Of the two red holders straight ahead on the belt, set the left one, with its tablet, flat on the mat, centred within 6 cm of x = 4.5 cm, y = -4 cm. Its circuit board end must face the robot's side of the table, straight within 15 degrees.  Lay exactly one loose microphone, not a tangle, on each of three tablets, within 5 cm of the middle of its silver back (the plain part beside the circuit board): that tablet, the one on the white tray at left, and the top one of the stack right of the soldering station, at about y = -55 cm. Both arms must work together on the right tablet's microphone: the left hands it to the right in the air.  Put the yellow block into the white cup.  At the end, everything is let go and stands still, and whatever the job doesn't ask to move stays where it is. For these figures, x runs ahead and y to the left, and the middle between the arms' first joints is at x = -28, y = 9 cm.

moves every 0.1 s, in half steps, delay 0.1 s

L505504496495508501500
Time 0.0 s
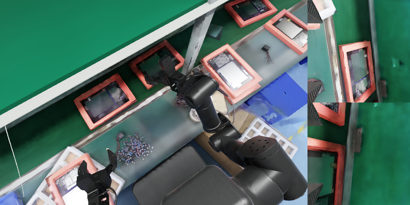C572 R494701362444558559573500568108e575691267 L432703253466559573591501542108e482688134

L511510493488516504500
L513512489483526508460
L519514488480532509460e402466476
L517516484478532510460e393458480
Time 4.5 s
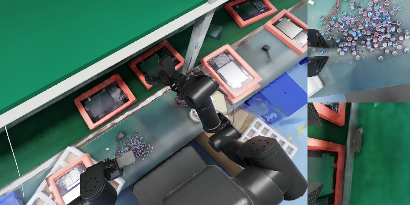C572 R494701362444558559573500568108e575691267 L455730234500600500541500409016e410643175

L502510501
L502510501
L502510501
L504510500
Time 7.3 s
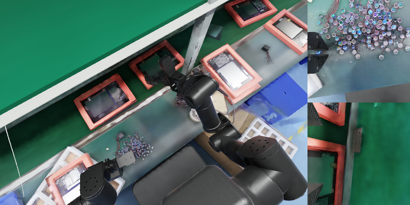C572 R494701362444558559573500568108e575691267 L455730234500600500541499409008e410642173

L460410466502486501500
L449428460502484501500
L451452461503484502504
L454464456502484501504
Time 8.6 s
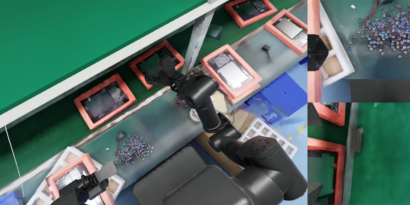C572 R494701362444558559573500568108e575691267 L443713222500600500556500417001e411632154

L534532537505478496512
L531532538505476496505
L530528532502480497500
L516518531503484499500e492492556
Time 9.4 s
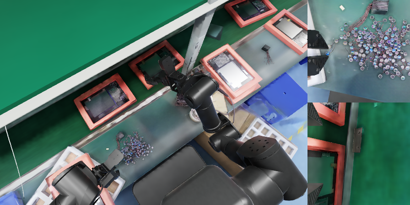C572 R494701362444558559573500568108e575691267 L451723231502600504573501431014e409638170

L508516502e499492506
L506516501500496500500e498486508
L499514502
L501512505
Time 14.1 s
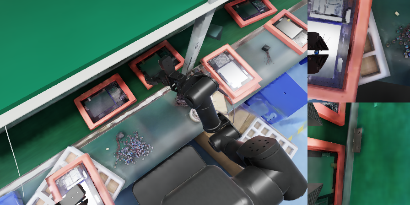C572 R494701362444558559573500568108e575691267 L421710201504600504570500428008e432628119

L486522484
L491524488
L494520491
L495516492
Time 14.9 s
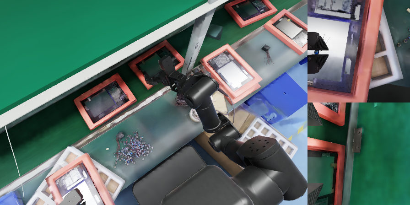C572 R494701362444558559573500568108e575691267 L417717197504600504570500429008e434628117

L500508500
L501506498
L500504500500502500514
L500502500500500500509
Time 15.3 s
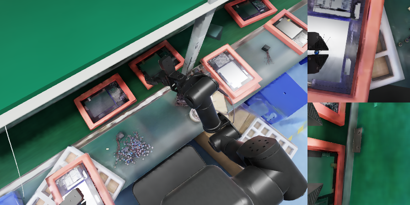C572 R494701362444558559573500568108e575691267 L417718197504600504570500428008e433628118

L500502500500500500506
hold
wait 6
L502472501
L505446503
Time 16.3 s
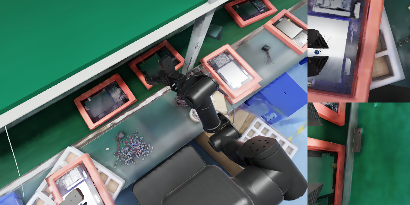C572 R494701362444558559573500568108e575691267 L417718197504600504569500428016e433628118

L521448522
L542464539501498503500
L554474542
L556486543499500502500
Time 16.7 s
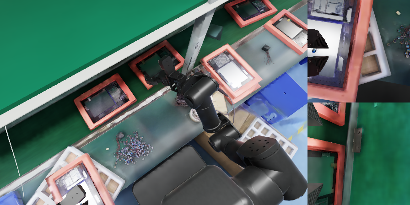C572 R494701362444558559573500568108e575691267 L423710202503600504570500429016e430628120

L556496546
L563500547
L537498527
L536498526499500502500
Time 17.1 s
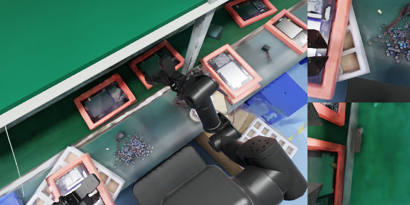C572 R494701362444558559573500568108e575691267 L434709210503600503570500429016e421628132

L546502535
L555500548
L527494533502500504500
L527498537e474494582
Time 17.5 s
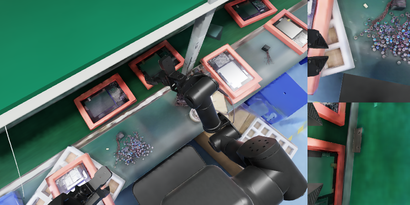C572 R494701362444558559573500568108e575691267 L444710216503600502571499430016e413627148

L543508540501496503500
L553508548
L533504534e488502582
L539510533e494498579
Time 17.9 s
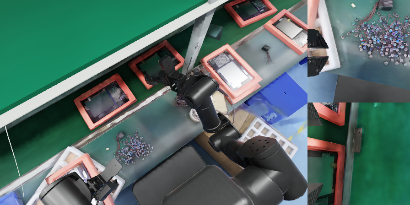C572 R494701362444558559573500568108e575691267 L452711223502600502572500431016e409627166

L548518534499498502500
L556522539
L530514523
L531514521497498501500e507476558
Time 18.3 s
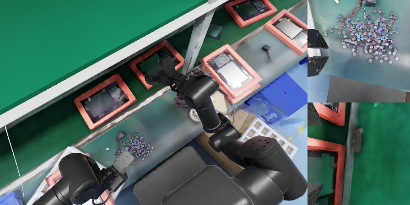C572 R494701362444558559573500568108e575691267 L462715229501600502572501431016e409627182

L547516531e513472578
L552522534498498503500
L530514520
L530516520
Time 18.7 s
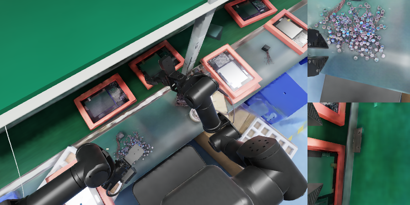C572 R494701362444558559573500568108e575691267 L471718235501600502573501432016e411624195

L538518526
L544518524497500501500
L532514520e522498548
L521510515
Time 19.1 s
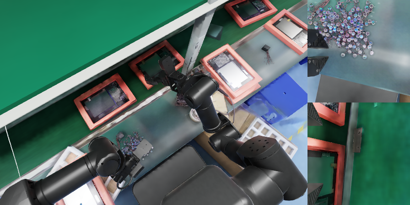C572 R494701362444558559573500568108e575691267 L478721240500600501574500432016e415624205

L514514508
L510518506
L507518504
L505514503500498500500
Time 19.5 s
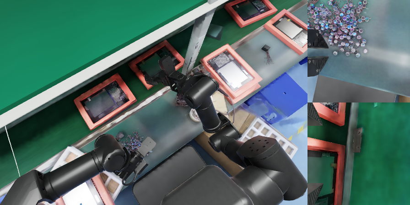C572 R494701362444558559573500568108e575691267 L481724242500600501574500432016e417625210

L507512504
L507514504
L507514504
L503510502
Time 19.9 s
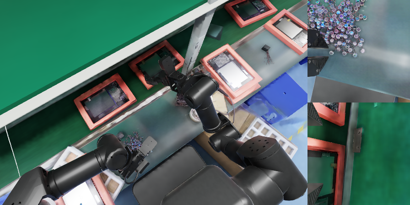C572 R494701362444558559573500568108e575691267 L483727243500600501574500433016e418627211

L502504501
hold
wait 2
L500508500
L500516500
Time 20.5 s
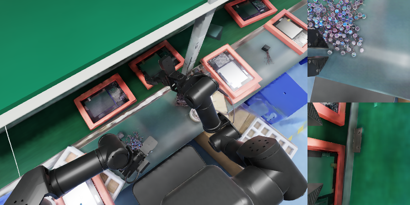C572 R494701362444558559573500568108e575691267 L483728243500600501574500433016e418628212

L501518498
L501512498
L501510498
L501512498
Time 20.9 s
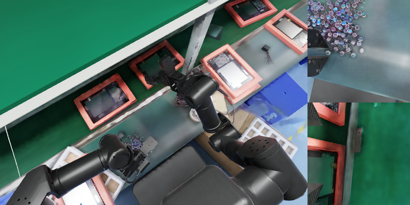C572 R494701362444558559573500568108e575691267 L483731243500600501574501433016e419630212

L501514498
L501512498
L501506498500500500494
L501502498500500500494
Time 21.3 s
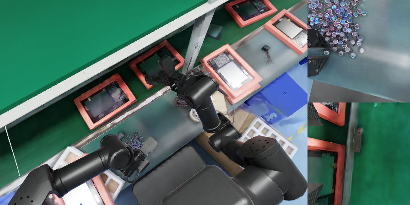C572 R494701362444558559573500568108e575691267 L483733243500600501574501433015e419631212

L500500500500500500492
L500502500500500500493
L500502500500500500494
L500500500500500500495
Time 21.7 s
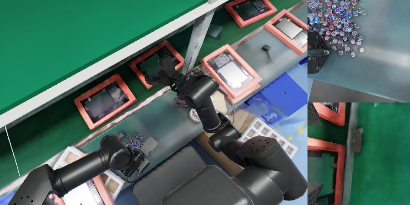C572 R494701362444558559573500568108e575691267 L483733243500600501574500433008e419632212

L499500502500500500495
L499502502500500500495
L499502502499500502504
L500500500
L498500499
hold
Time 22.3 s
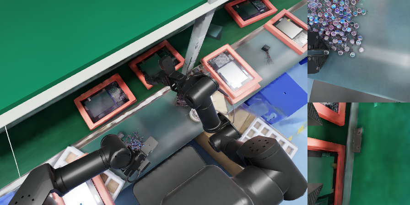C572 R494701362444558559573500568108e575691267 L483733243499600500574501433008e419631213

hold
R493492484493496503500 L497478501
R484482469485492505500 L499456502
R476468459480488509460 L495440523508498495500
R473462456478486513460e498482538 L491436541515494490500
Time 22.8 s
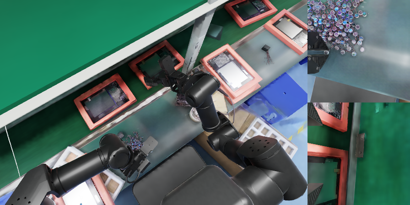C572 R492700357441561552570507571106e573690268 L483728243500600500575500433008e418628212

R480468467484490511460e526480546 L491448539514494492500
R489470468480490509460 L491456546517494492500
R484468457475486511460 L489460557520492486500
R488474469481490507460 L491470546516492489500e483512462
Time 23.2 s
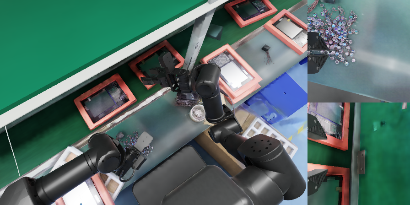C572 R486694347432563538562522575056e575686276 L481718252506599511578502437008e415625205

R486472468480490509471e515478537 L495470544516492489500e487516464
R479470454477486512485 L492466551520492486500
R486482473482490506494 L492470544515494490500
R484478469482490506500e511482525 L493470542515494490500
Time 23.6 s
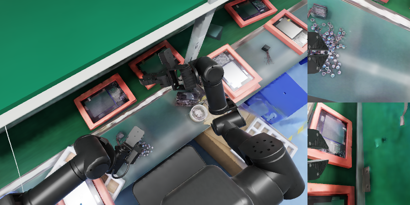C572 R483689339425562522553537576022e577682283 L479713261513596524581503442008e412627197

R477472453478486510500e520478529 L492464556520490486500
R485484470484490507500 L491472541516492489500
R484484469482490506500 L492472540516494489500
R477472453478488510500e526478527 L491466553520492486500
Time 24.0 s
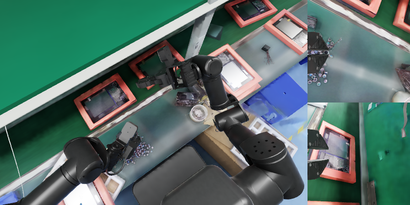C572 R479684331420560507544550574021e580679287 L477707271519592536584503446008e410628192

R482480468484492507500e536478526 L491472541515492490500
R487488464484490504500 L492472540515492490500
R479478443479484508500 L491466553520492486500
R483484459484490507500 L490472543515492490500e499520483
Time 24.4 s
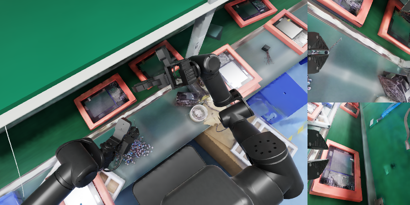C572 R475679322416554492535563569021e584676291 L476701280524585548587503451008e409629187

R492504460491494504500e529498499 L491478534512494491500e500520488
R493516449493496503500e537506490 L493476535512494491500
R500526446496496500500 L490476536512492491500
R497520454496496500500 L494480529510494492500
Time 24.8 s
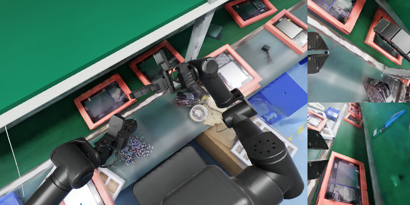C572 R473679313415551485530569566021e587676290 L474697288526578557590502455008e409632184

R498512473 L494488517506498494500
R499512478 L493488515505498496500
R501512479e519504493 L495488516507496497500
R501512482e520502494 L496488514507498497500
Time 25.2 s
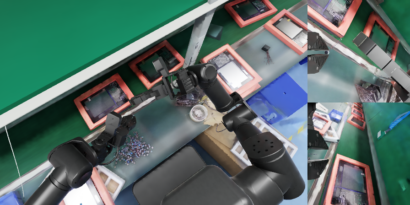C572 R472682307415550483528570565021e588679287 L473694292528574561590501457008e409633183

R502514485 L497492510
R502512485 L497490510504498498500
R500510484 L497490512
R499508486 L497490512504498498500
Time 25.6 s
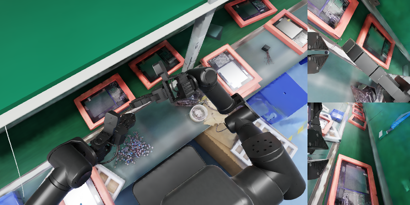C572 R473684304415551483529570565021e591679286 L473693294529572563591501458008e409633183

R500506488 L498492511
R501504494 L501494505
L501496503
L501496503
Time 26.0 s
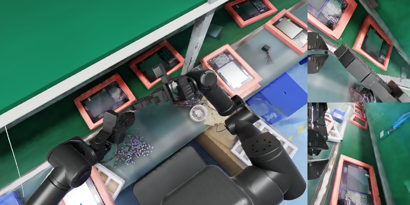C572 R473685302415551483529570565021e591680284 L472692295528571564591500459008e409634183

L501496503
L502496501
L502496501
hold
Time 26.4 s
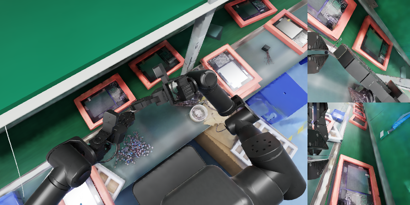C572 R473685302415551483529570565021e591681284 L472692295528571564591501459008e409634183

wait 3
R498504496499500502495
R495508492499500502495
R495512490
R495508492
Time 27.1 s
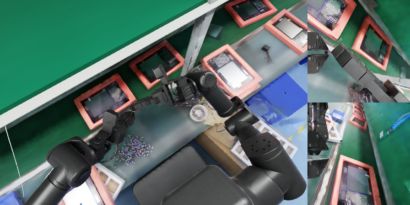C572 R472686302415550483528571565017e591681283 L472692296529571564591500459008e409634183

R495508492
R496510491
R498508492
R499504495
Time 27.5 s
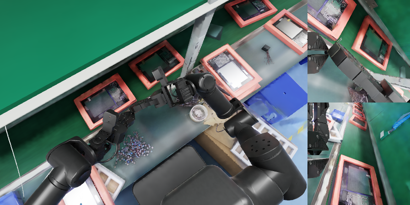C572 R471687301415550483528571565016e590682282 L472692296529571564591500459008e409633183

R499502497499500497494
R499502497499500497494
R501502498500500500492
R500502500500500500493
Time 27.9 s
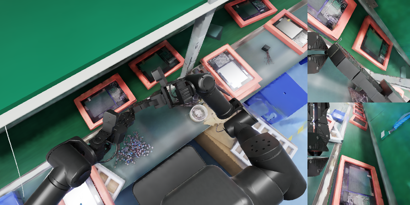C572 R471687300415550483528571565011e590682282 L472692295528571564591500459008e409633183

R502504501501500498495
hold
hold
hold
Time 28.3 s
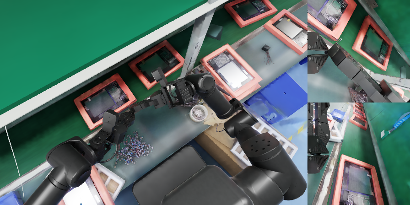C572 R471688300415550483529570565003e590682281 L472692295528571564591500459008e409634183

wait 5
L502500501501500498514
L502500501501500498513
L500500500500498500511
L496502500
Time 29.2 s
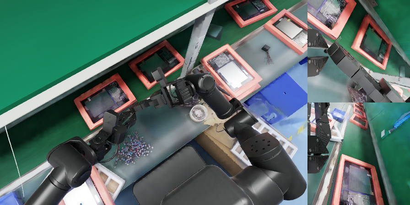C572 R471688300415551483529570565003e590682282 L473692296529571565591500459017e409634183

L497502498
L498504499
L498504499
R513480517 L492508493496498502500
R526462534499502502500 L487512487492496502500
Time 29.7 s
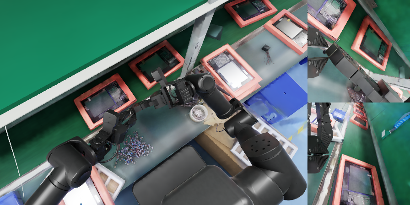C572 R471687300415550482528571565003e591682282 L472692295528571565592500460020e409634183

R548466543500506500500 L483512485490496501500
R564478534498508499500 L481512486492494502500
R571486526498510496500 L482514484492494502500
R547494519499508497500 L488510488495496501500
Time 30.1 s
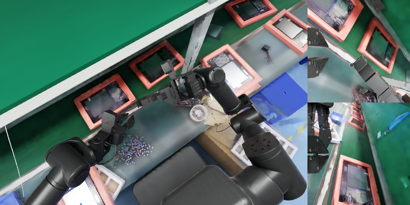C572 R481681306414549484530572563003e598679284 L470694293526575561593499462020e409633183

R548498513498508499500 L487510490493496503500
R562496510497508498500 L485512486492496502500
R577496516497510498500 L483512485490494501500
R551500512499508497500 L487508490493496500500
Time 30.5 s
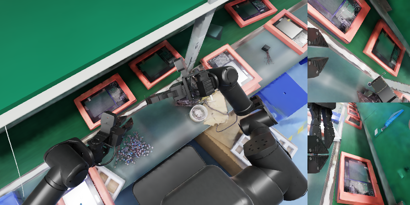C572 R492679308414549488533573560003e607677282 L467696290523578558594498465020e409632182

R550502510498506499500 L486508492493496503500
R562496510497508498500 L487512487492496502500
R576496518497510498500 L486514484492496502500
R551500512499508497500 L490510489495496501500
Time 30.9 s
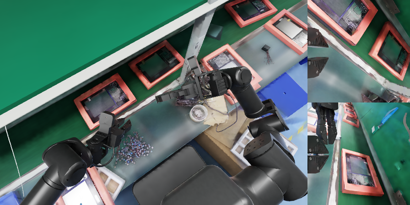C572 R503677310414549491536574557003e616675277 L465698288521581554595497467020e409631183

R551502512497508498500 L487510490493496500500
R562498514497510498500 L483512485492494502500
R575498522497512498500e553478467 L482512484491494504500
R550500514497508498500e539480479 L490508489492498502500
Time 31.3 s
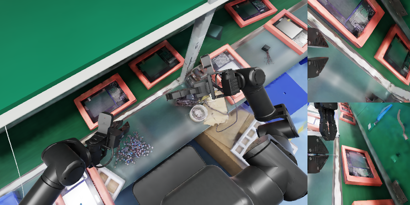C572 R515676312413549495540575553003e623673272 L463700285519584551596497471020e409631183

R552502515498508496500 L488508493495496501500
R561500518497512498500 L488510488492496502500e502508501
R575498527495514497500 L484514483490494501500
R551502517497510498500 L491508492495496501500
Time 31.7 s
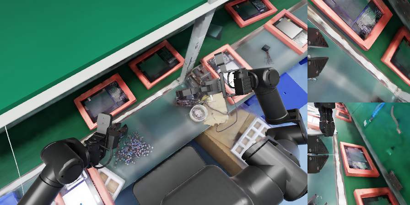C572 R526675315413550499543576548003e630670267 L460702283516587546596496473020e409631183

R549502520497510498500 L490510489495496501500
R560500520494512499500e532476475 L489512487492496502500
R574498529494514499500e538470472 L486514484490496501500
R551502519497510498500 L489508491495498501500
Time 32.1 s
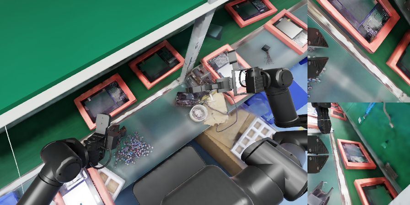C572 R537674319413550504547578543003e634668263 L458704280514589542597496476020e409632183

R550502518497510498500 L489508491493496503500
R560498520495512497500 L488510486492494502500
R574498529495516497500 L486512484490496501500
R550500518497510498500 L488510488493498500500
